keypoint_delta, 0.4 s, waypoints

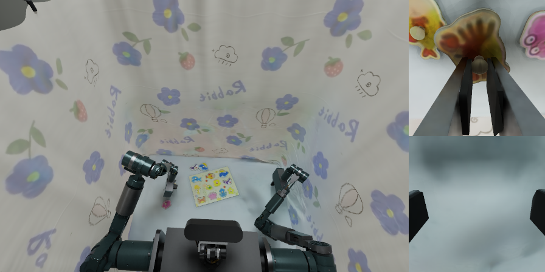R 448 1174 474, -6 100 -4, -4 -4 -100, 80. L -244 1192 487, -30 95 -1, -6 -3 -100, 11. Camera 1251, 0 79 62, 100 0 0

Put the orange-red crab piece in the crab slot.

R499498501500500495500501504 L654498460512502506512503485
